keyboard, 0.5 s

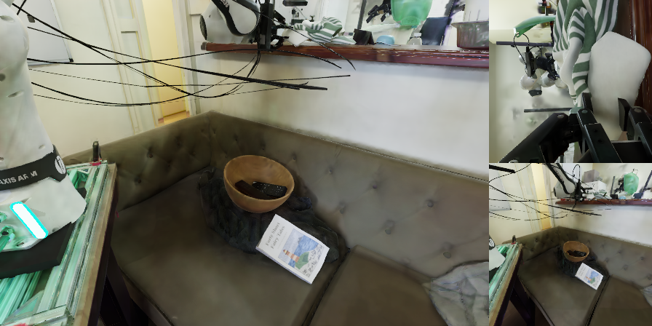R 169 11 1032, 88 5 48, -4 100 -3, 28. Camera 391, 0 49 87, 100 1 0

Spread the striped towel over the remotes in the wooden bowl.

> a1 r41 s3 i2 l2 x28
